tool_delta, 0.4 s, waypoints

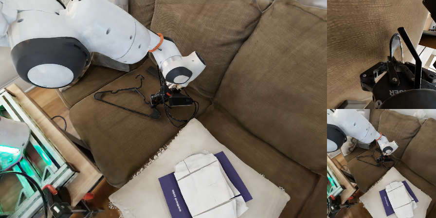R -136 703 423, -67 73 -14, -64 -67 -38, 9. Camera 741, -10 86 49, 99 11 0

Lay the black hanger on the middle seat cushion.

R502500500500500500493
